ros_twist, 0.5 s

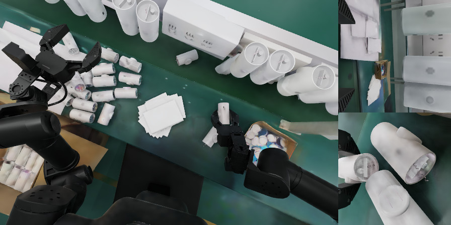R 366 -184 38, 63 3 -78, -23 96 -14, 49. L 485 342 264, 94 -25 -25, -26 -97 -2, 108. Camera 264 29 764, 7 2 -100, 23 -97 0

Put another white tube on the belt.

right_twist: {linear: {x: 0.061, y: 0.020, z: 0.069}, angular: {x: 0.01, y: -0.01, z: -0.01}}
right_gripper: {position: 0.006}
left_twist: {linear: {x: 0.000, y: 0.000, z: 0.000}, angular: {x: 0.00, y: 0.00, z: 0.00}}
left_gripper: {position: 0.108}
